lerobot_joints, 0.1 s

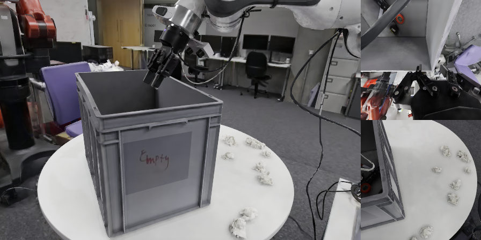R joints 19 23 10 -72 17 119 -43, 661 409 491, 21 46 -86, -91 42 1, 62. Camera 185 886 649, 56 -74 -37, -78 -62 5
{"j1.pos": 18.8, "j2.pos": 23.1, "j3.pos": 10.4, "j4.pos": -72.4, "j5.pos": 16.7, "j6.pos": 119.2, "j7.pos": -42.9, "grip.pos": 70}

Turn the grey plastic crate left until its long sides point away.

{"j1.pos": 22.3, "j2.pos": 28.2, "j3.pos": 9.9, "j4.pos": -64.3, "j5.pos": 13.1, "j6.pos": 116.1, "j7.pos": -38.0, "grip.pos": 70}
